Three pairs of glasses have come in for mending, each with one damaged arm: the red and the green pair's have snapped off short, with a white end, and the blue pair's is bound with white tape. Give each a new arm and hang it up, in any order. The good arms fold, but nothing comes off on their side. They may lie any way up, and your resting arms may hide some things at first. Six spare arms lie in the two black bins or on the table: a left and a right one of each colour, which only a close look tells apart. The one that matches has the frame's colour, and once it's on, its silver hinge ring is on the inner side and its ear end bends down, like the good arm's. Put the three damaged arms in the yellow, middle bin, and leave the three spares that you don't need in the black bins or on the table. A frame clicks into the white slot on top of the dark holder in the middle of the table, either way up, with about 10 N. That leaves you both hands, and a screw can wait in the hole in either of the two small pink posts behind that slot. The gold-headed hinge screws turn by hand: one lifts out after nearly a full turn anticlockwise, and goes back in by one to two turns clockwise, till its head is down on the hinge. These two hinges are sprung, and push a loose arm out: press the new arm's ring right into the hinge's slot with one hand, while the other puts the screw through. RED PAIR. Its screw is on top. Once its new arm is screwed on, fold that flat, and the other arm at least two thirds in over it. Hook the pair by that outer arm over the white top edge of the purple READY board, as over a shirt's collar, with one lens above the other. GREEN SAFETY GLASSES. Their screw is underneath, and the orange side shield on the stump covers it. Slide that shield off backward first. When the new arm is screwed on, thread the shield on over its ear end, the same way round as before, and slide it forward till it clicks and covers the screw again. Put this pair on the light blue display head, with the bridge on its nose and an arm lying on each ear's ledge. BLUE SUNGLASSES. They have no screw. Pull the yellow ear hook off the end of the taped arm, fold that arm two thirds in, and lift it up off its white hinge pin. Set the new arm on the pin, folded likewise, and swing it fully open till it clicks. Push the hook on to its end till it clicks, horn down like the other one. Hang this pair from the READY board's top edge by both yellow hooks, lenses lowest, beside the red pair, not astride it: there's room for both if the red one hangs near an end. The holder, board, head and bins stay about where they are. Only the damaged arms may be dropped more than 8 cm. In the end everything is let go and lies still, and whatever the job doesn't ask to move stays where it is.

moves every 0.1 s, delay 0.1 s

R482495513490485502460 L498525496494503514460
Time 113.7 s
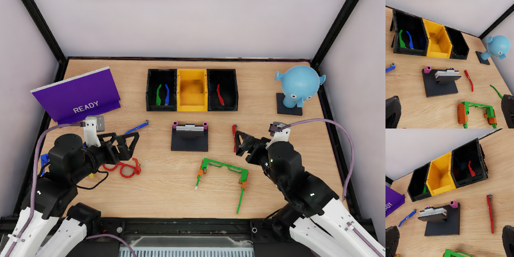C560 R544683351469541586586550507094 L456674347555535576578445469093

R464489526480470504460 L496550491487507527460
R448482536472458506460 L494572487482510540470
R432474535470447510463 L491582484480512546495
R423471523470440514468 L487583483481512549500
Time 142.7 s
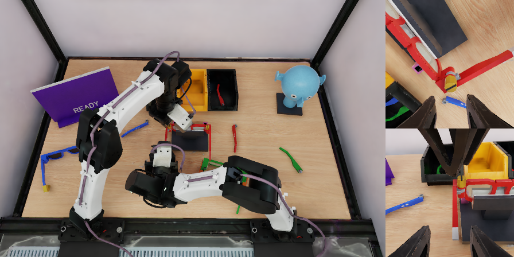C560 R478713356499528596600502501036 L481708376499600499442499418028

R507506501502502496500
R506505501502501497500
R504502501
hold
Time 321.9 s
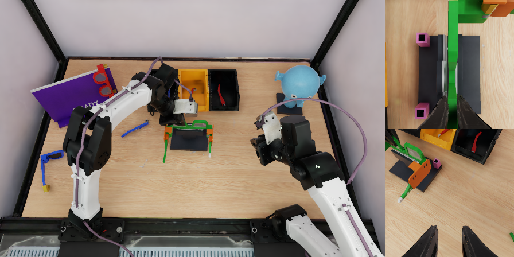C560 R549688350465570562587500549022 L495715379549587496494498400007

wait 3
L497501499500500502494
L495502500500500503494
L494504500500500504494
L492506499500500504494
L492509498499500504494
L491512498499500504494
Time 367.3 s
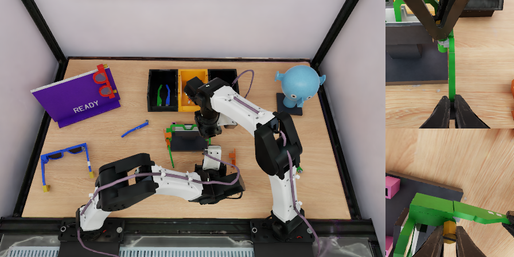C560 R514721370498600497531498405012 L518726354504549587600499496005

R503497500502435500490
R502497500502424500490
R502497501502419501490
R502497502502416501490
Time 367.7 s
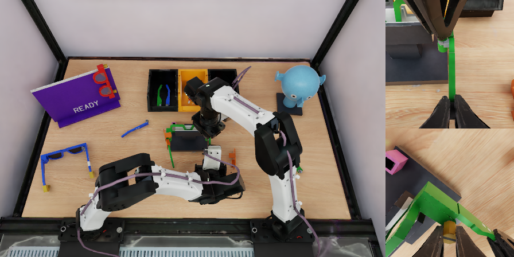C560 R515720369499600496580499440012 L518726354504549587600499496005

R501497502503415501490
R500497502503414502490
R499497503503414502490
R499497504502414503490
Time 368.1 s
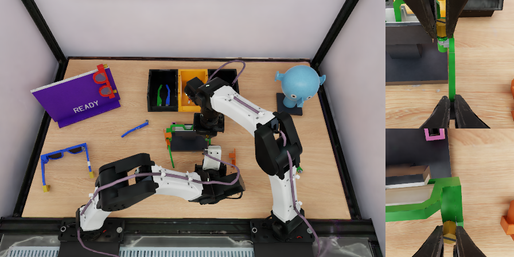C560 R516720369500600496599500513012 L518726354504549587600499496005

R498497503502414503490
R497497503502414504490
R496497502501414504490
R496497502501414504490
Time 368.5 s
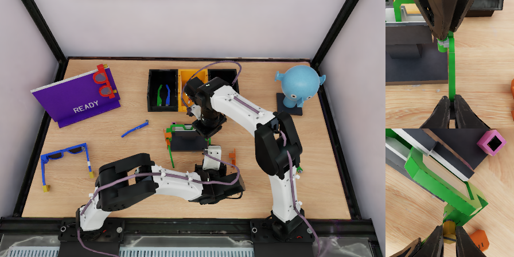C560 R517720369502600496570501572012 L518726354504549587600499496005

R495497501501414505490
R494497501500413505490
R494498500500413505490
R494498499499413505490
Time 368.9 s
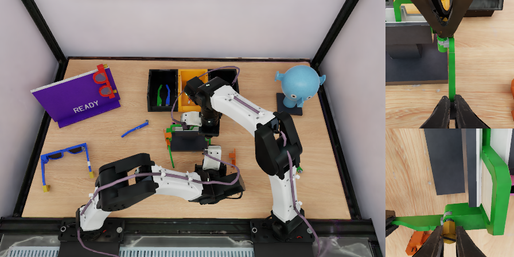C560 R517720370503600498499502600012 L518726354504549587600499496005

R494498498499436504490
R494498497498458504490
R494494497498477504490
R495489497498487504490
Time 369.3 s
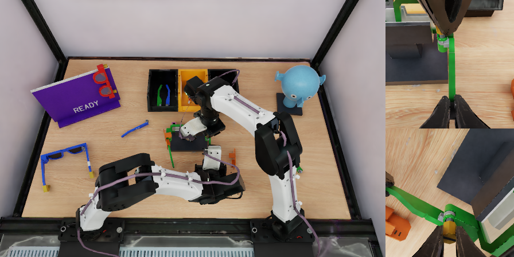C560 R517720370503600499446503584012 L518726354504549587600499496005

R495490497498493504490
R495492496498495504490
R495496496498497504490
R494497496498497504490
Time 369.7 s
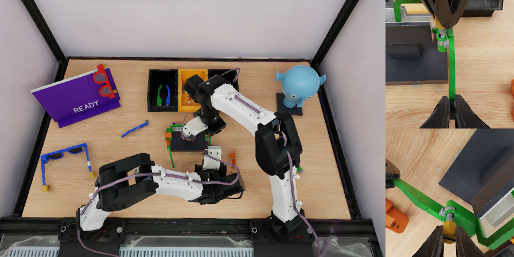C560 R517718371504600499440503580012 L518726354504549587600499496005

R494497497498498504490
R494497497498498504490
R494497497499498504490
R495497497499499503490
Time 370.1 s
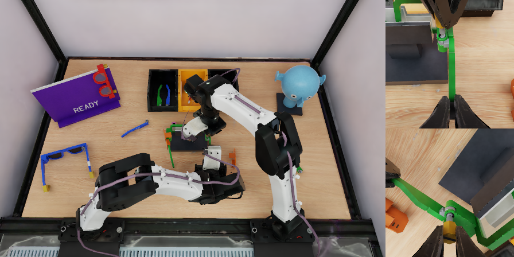C560 R517718371503600499439503579012 L518726354504549587600499496005

R495497497499499503490
R495497497499500503490
R496497497499500503490
R496498498
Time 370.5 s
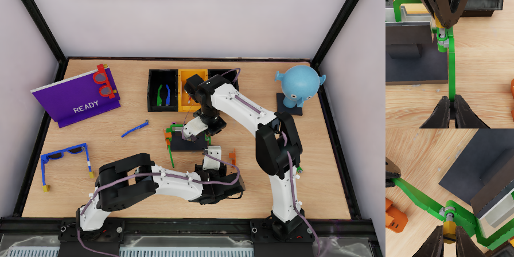C560 R517718371503600498439503579012 L518726354504549587600499496005

R497498498
R497498498
R497498498
R497498498
R497498498
R497498498
R497498498
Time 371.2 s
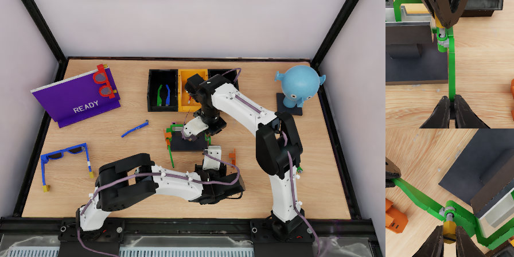C560 R517718371502600498439503579012 L518726354504549587600499496005

R498499499
R498499498
R498499498
R499497499
R499494500 L500500499
R500491501
R500489502501500500490
R500486501
R499484501
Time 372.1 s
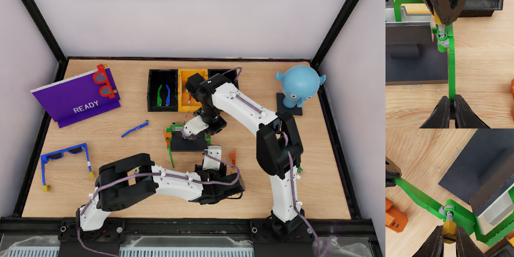C560 R517716370500600497439502579012 L518726354504549587600499496005

R503490505502500498490
R507499510503501495490
R509506513503501493490
R509508515504501493490
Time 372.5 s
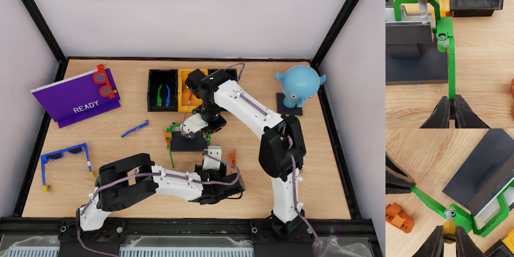C560 R514710367495600494438501579012 L518726354504549587600499496005

R509509516505501493490
R509510516505501493490
R509511516505501493490
R509511516505501493490
